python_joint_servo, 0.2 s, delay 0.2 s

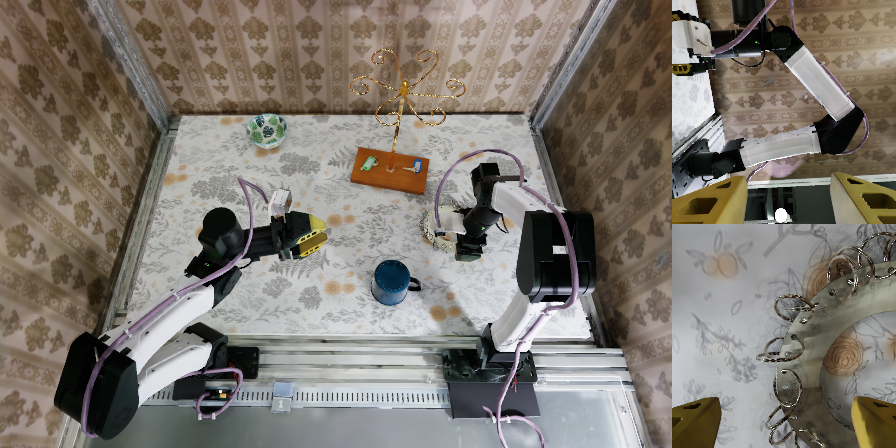R joints -2 100 61 -50 -12 -89, 295 -270 40, 0 20 -98, 100 -2 0, 65. L joints -29 55 25 32 54 -89, 194 59 276, 17 -98 2, -3 1 100, 39. Camera -178 12 966, 49 2 -87, 2 -100 -2
right.servo_j([-0.028, 1.742, 1.060, -0.877, -0.207, -1.549])
right.gripper.move(0.065)
left.servo_j([-0.512, 0.956, 0.433, 0.560, 0.938, -1.548])
left.gripper.move(0.039)

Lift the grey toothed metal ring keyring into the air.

right.servo_j([-0.021, 1.788, 1.025, -0.790, -0.207, -1.542])
right.gripper.move(0.064)
left.gripper.move(0.040)
